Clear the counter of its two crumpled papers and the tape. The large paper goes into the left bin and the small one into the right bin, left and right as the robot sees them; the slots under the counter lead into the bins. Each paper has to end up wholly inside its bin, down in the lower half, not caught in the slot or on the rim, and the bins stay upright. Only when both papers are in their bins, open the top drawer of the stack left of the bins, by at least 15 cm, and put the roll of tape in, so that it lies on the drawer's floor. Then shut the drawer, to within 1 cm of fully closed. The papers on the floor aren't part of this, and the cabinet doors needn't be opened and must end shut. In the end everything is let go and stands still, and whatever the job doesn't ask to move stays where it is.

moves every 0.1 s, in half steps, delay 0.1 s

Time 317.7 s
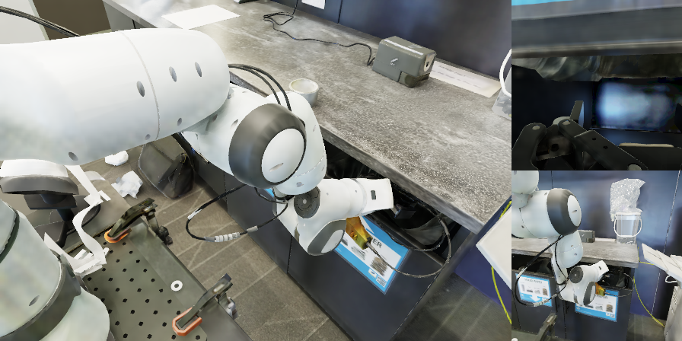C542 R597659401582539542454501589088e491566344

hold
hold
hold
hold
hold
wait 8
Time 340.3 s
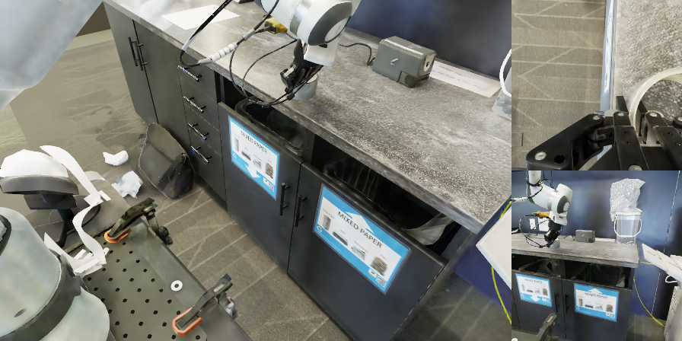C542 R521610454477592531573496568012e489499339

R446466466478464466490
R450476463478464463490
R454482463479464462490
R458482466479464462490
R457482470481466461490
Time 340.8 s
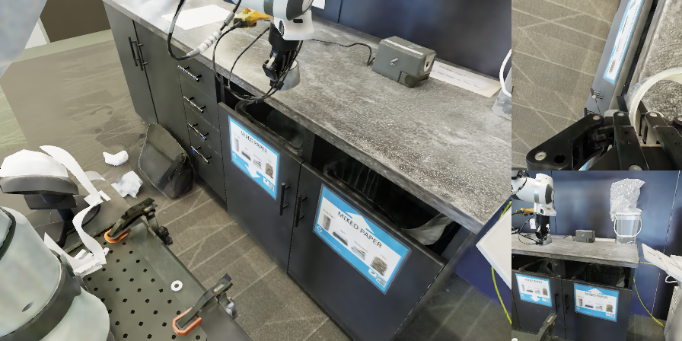C542 R511607453492598516551490585012e479490343

R458484477484466460490
R455490485486466461490
R454494491489466461490
R454502503493466461490
R453508509496464460490
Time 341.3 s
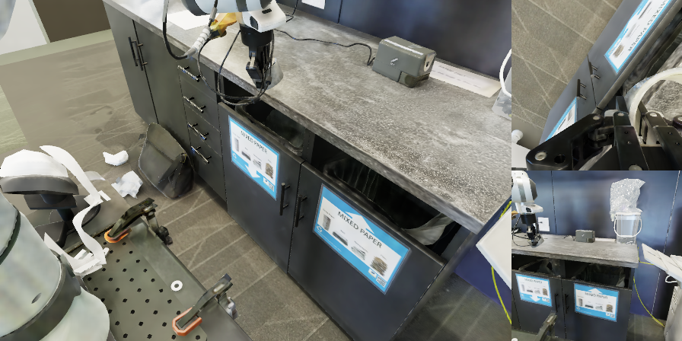C542 R502608453513599508525489596012e469486347

R452516518499464462490
R453520524501464463490
R453526532503464464490
R453532540504462465490
R451540548504462465490
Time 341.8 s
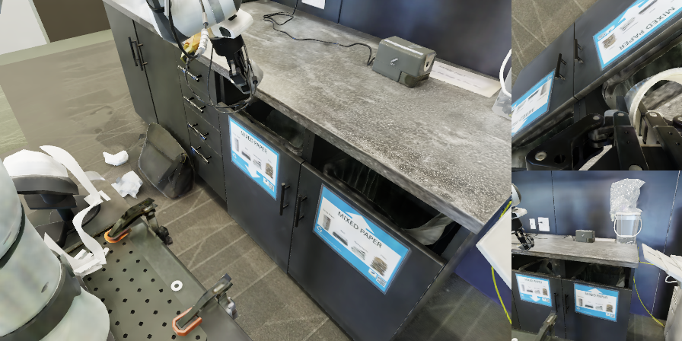C542 R492613459534593513495488599012e460487354

R449546551506462466490
R450548556506462466490
R452548562508460467490
R454548570508460467490
R456550574508460467490
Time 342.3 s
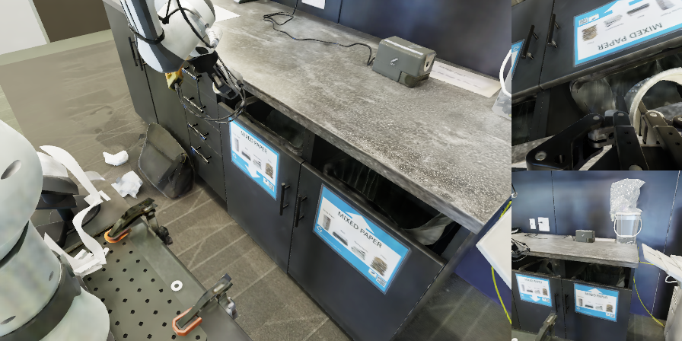C542 R481622467548583526465491593012e451493362

R459552580508464467490
R461554586510464467490
R473542572510474476490
R478542576510478476490
R483542583513478475490
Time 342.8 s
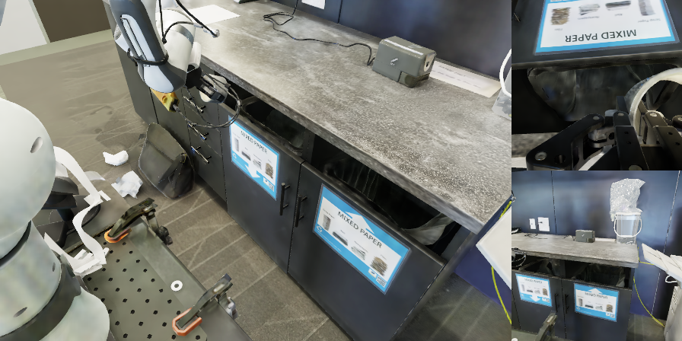C542 R472632478555573541444497583012e442504371

R489536582513480475490
R490542587514482473490
R491546593516484472490
R491550602517482471490
R494538580515488479490
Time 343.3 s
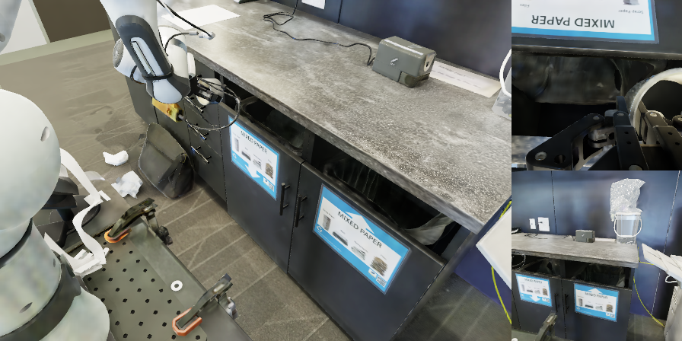C542 R469639491560561552432503574012e437517376

R505536585516490481490
R517532589515490483490
R524526593515490483490
R532522587513492487490
R537516575508496491490
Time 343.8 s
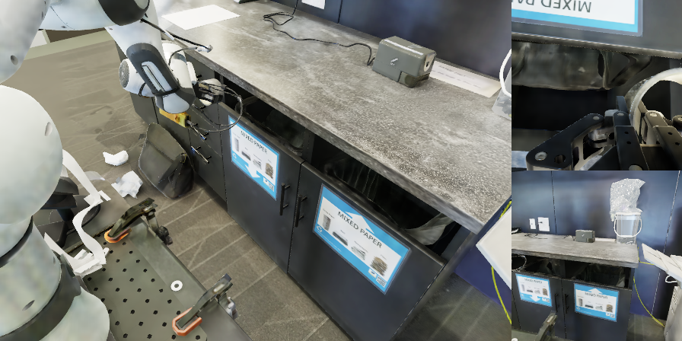C542 R470644503561551560428505569012e435533379

R538510562506498494490
R536506549
R531508537
R526508531
R521510527
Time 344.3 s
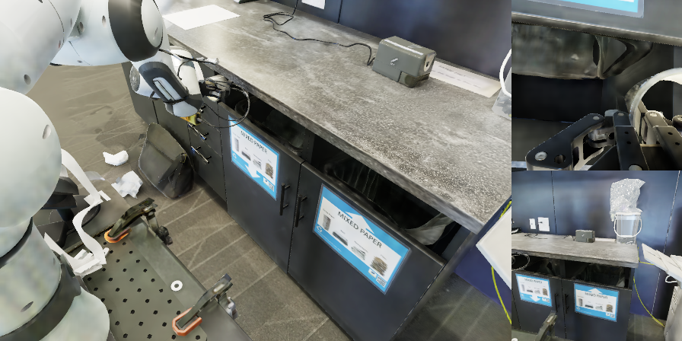C542 R475645511563547562427507568012e437545379

R521510524
R523510520
R523508520
R520508517
R518508513
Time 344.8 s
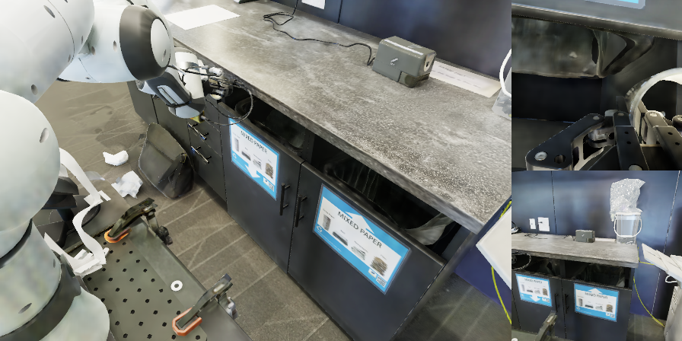C542 R477645515563547562427507568012e439551378

R514508508
R511508504
R511508502
R509506501
R509506501
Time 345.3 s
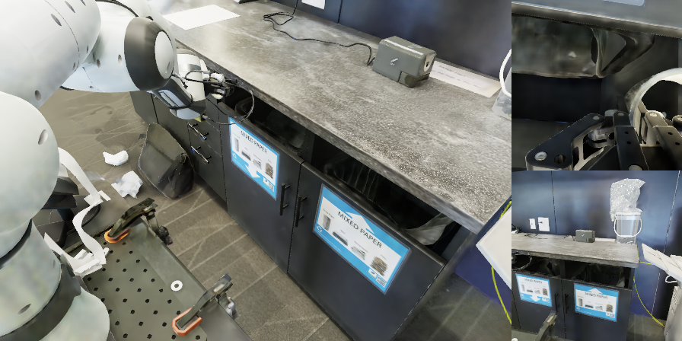C542 R478645516562547562427506568012e440554377

R507504500
R503502499
hold
hold
hold
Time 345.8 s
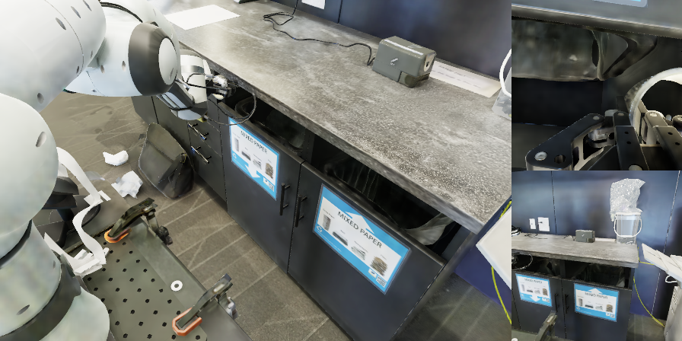C542 R479646516562549562427505569012e441556377

hold
R496500502
R493500508
R470492515500494500490
R448486520500488500490
R430480528501484498490
R406474537501478498490
R404474541500478500490
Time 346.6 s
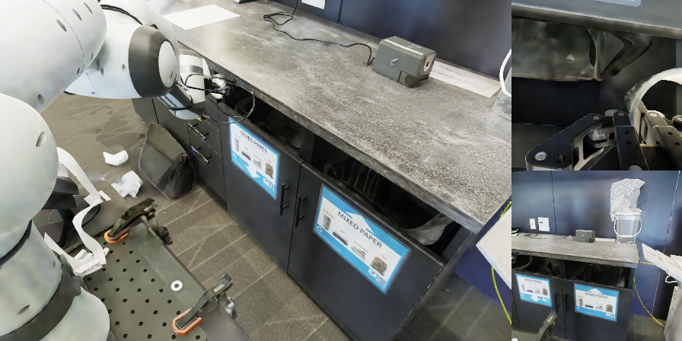C542 R478645516561549562427506568012e440557377

R402476540502478501490
R402476540503480502490
R402478540505480503490
R397478536505480503490
R392478533505480503490
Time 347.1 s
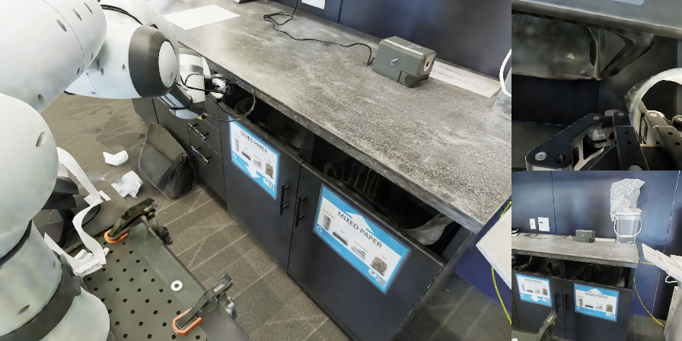C542 R478645517561549562426508567012e440556377

R381478527505480503490
R374478520505480503490
R361478511505480503490
R351478504504480505490
R353478508504480505490
R360476512503478507490
R358476508503478507490
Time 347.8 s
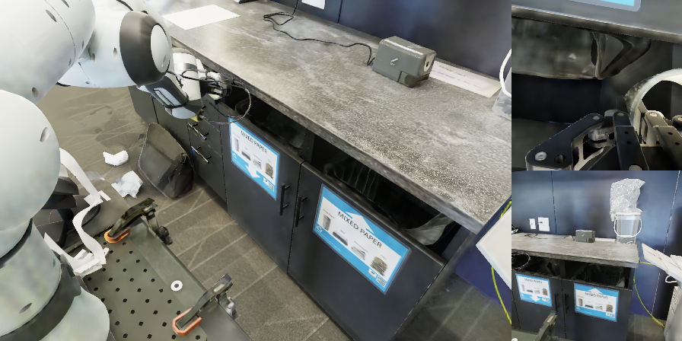C542 R475645514563548561427508568012e438551378

R351476504503476507490
R356476507504476505490
R349476503504476505490
R358476508504476505490
R353476505504476505490
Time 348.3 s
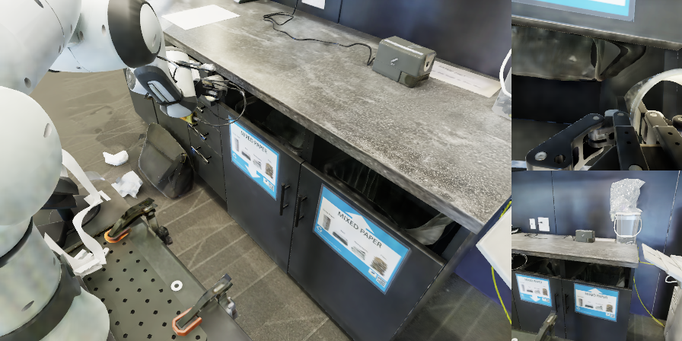C542 R471645511563548561427508568012e435545379

R361476511504476505490
R355476505504476505490
R350476502503476507490
R356476507503476507490
R353476505504476505490
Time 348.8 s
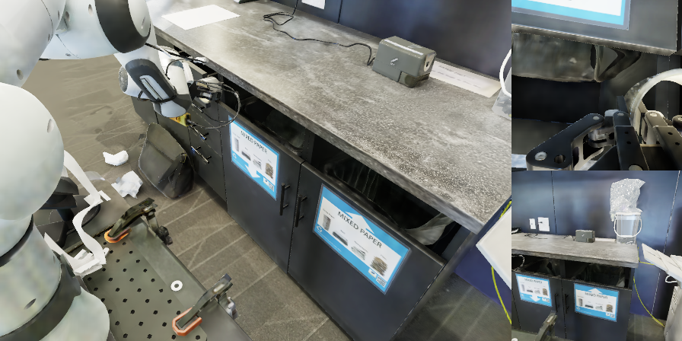C542 R466645507563548561428509568012e432540379

R361476511504476505490
R356476507506476506490
R364476514506476506490
R361476511506476506490
R359476509504476505490
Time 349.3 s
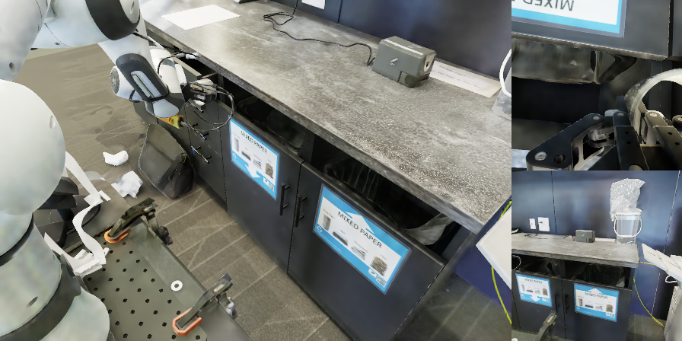C542 R462645504563549560428509569012e429536379

R359476509504476505490
R365476515506476506490
R367476516506476506490
R369476517506474506490
R369476520506474506490e465472496
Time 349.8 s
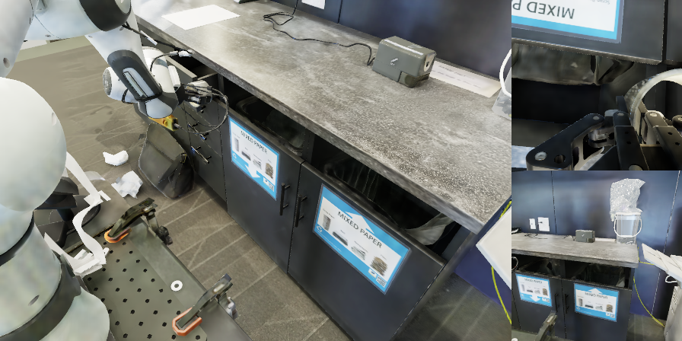C542 R459645501563549560428509569012e427533379

R369476517506474506490e465472496
R369476517506476506490
R373476522506476506490
R376476524506476506490
R380476529506476506490
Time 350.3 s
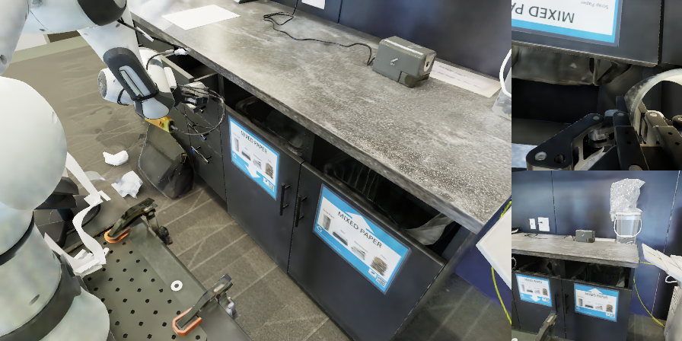C542 R456645499563549560427510568012e426531379

R384476531506476506490
R384476531508476507490
R386476532508476507490
R385476534508476507490
R385476534506478506490
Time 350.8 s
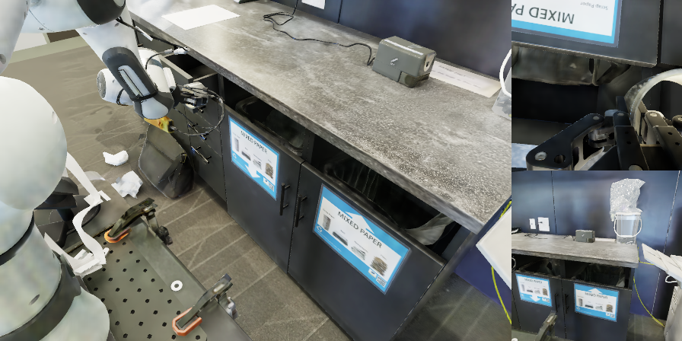C542 R456645499563549561427509568012e425531379

R500500500500500500490
hold
R501500498
hold
hold
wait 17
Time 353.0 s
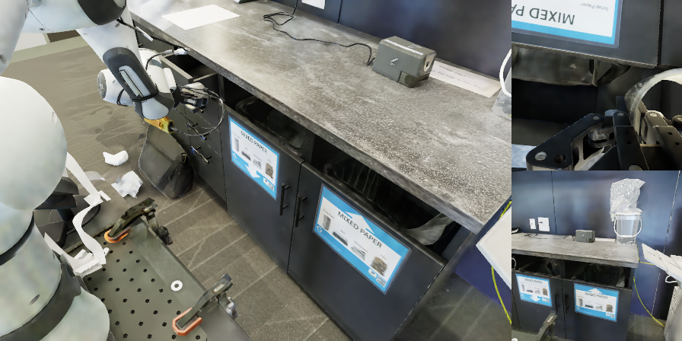C542 R456645499563549561427509568012e427531379

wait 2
R513500487502504513490
R525500473505508524490
R533504471508512537490
R537506473507516546490
R530510488507516551490
R520512502508518553490
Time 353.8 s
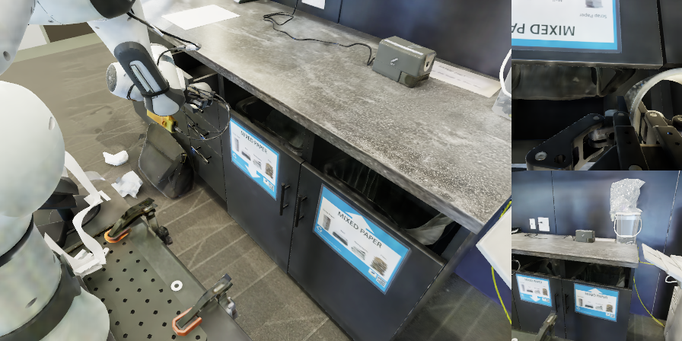C542 R462646498556558559431493572012e433528379

R512518512509518554490
R506520522509520554490
R504524528511520556490
R505530535511520556490
R506538536511520556490
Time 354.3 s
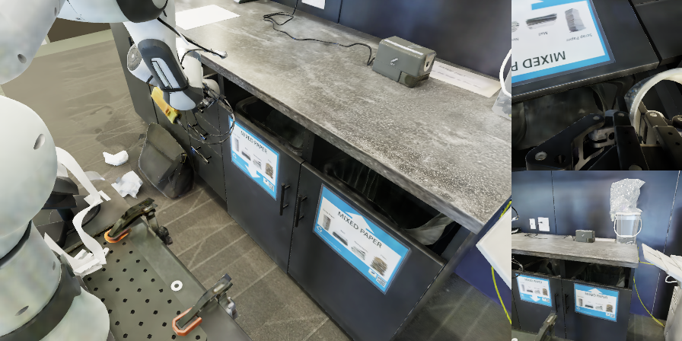C542 R464646500540571558446467577012e445529377

R507544539509520554490
R509544540509518554490
R508544542509516554490
R506542545512516551490
R502542548511516548490
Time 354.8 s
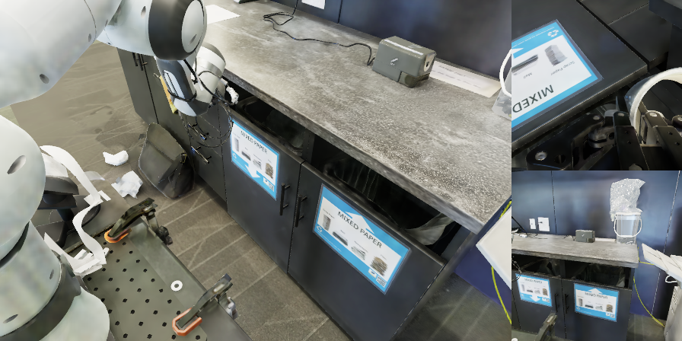C542 R465649506521579558469449580012e455539375

R480538549507512535490
R461536549506508522490
R440532518493508516490
R428528488482510515490
R438524475478510513490
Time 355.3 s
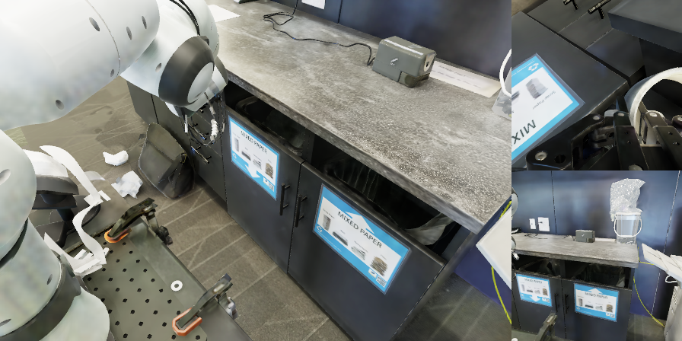C542 R459651512511581558482444581012e457549374

R428514460473508514490
R407510445469504517490
R402510442471502518490e488434509
R388506431467500520490e488430509
R376504426466500522490
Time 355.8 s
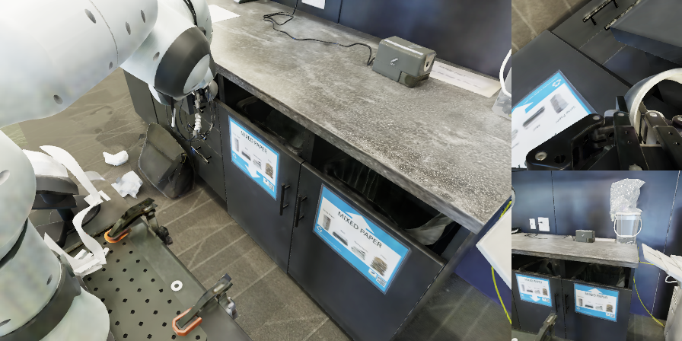C542 R453650507508588546492454589012e457543375

R382504432468500518490
R377502429470502519490
R372502429472502523490
R377502434476504525490
R370502432479506527490
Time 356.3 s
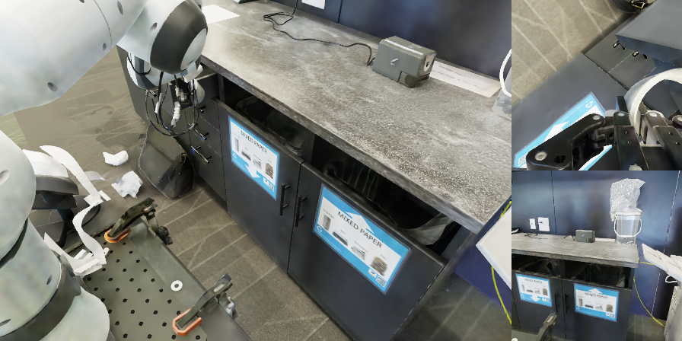C542 R441649497502595531498470595012e457535375

R367502430482510531490
R371502435484510530490
R367502435488514532490
R365498434492518533490e492460498
R371498439493518531490e489462498
